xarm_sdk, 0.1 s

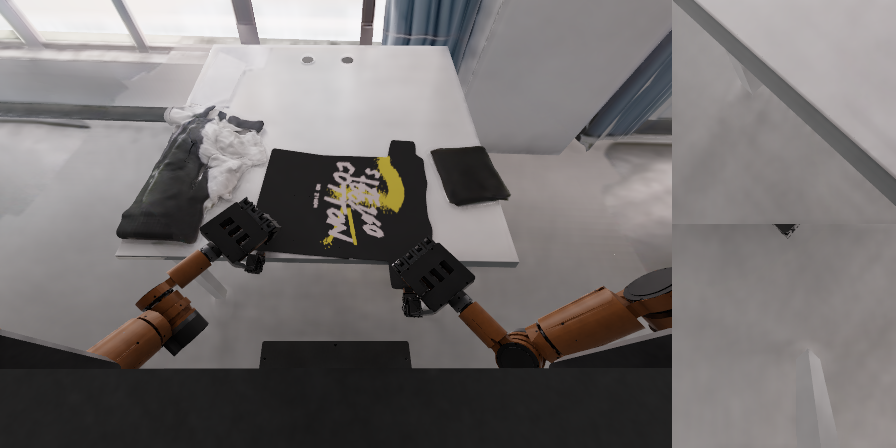R 394 -205 7, 8 -5 -100, -100 1 -8, 0, tips -99 -84 139, -89 -98 128, -43 -76 99, -37 -90 42, -19 -109 35. L 509 219 13, 9 4 -99, 99 -10 9, 36, tips -96 77 146, -95 112 144, -71 130 146, -37 91 42, -18 109 35. Base. Head 0 58. Camera 100 -1 794, 53 0 -85, 0 -100 0
right.set_servo_cartesian([394.2, -205.0, 7.3, -175.6, -2.6, -91.0])
right.set_gripper_position(0)
right.move_thumb(-99.0, -83.5, 138.8)
right.move_index(-88.6, -97.9, 128.2)
right.move_middle(-43.2, -75.8, 99.4)
right.move_ring(-37.5, -90.3, 42.0)
right.move_little(-18.5, -108.8, 35.5)
left.set_servo_cartesian([509.0, 219.2, 13.3, 175.0, -2.9, 84.6])
left.set_gripper_position(202)
left.move_thumb(-95.8, 76.8, 146.2)
left.move_index(-94.6, 111.8, 144.3)
left.move_middle(-70.5, 130.2, 145.7)
left.move_ring(-37.1, 90.7, 42.5)
left.move_little(-18.4, 109.2, 35.4)
base.move(0.0, 0.0, 0.0)
head.move(0.0, 58.0)

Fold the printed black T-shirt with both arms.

right.set_servo_cartesian([394.3, -205.1, 7.5, -175.5, -2.6, -91.0])
right.move_thumb(-98.4, -83.1, 139.3)
right.move_index(-88.6, -97.9, 128.5)
right.move_middle(-43.1, -75.7, 99.4)
right.move_ring(-37.5, -90.5, 42.1)
right.move_little(-18.6, -108.9, 35.4)
left.set_servo_cartesian([511.2, 218.9, 11.6, 175.0, -2.9, 84.6])
left.set_gripper_position(148)
left.move_thumb(-95.9, 78.4, 144.6)
left.move_index(-91.5, 106.8, 140.8)
left.move_middle(-66.8, 124.1, 142.5)
left.move_ring(-37.3, 90.8, 42.1)
left.move_little(-18.5, 109.3, 35.2)
